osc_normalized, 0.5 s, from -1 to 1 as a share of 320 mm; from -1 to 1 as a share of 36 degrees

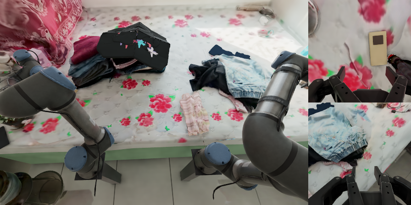R 297 -811 401, 31 -30 -90, -70 -72 0, 43. L 520 692 160, 8 6 -99, 90 -43 5, 88. Camera -186 -26 992, 55 -2 -84, -4 -100 0

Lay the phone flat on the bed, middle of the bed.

[0.000, 0.000, 0.000, 0.000, 0.000, 0.000, 0.01, 0.210, 0.031, -0.316, -0.078, 0.106, 0.098, -1.00]
